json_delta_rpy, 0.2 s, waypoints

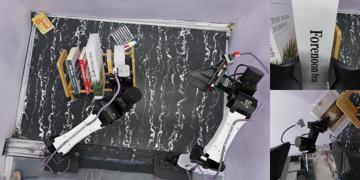R 388 -270 409, 48 86 -18, -5 -18 -98, 90. L 398 14 286, 90 15 -40, 14 -99 -7, 42. Camera 212 -69 1231, 13 1 -99, 8 -100 0

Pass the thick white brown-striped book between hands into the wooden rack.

{"right": {"position": {"x": 0.1, "y": 0.0, "z": -0.1}, "grip": 0.97}, "left": {"position": {"x": 21.0, "y": -1.3, "z": -18.4}, "rotation": {"roll": -2.5, "pitch": -2.5, "yaw": -0.9}, "grip": 0.12}}
